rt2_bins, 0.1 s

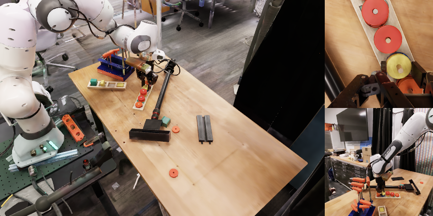R 546 7 37, -18 -11 -98, -31 95 -5, 36. Camera 82 -814 862, 39 56 -73, 82 -57 0

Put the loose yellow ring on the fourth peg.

0 128 128 128 128 128 128 255
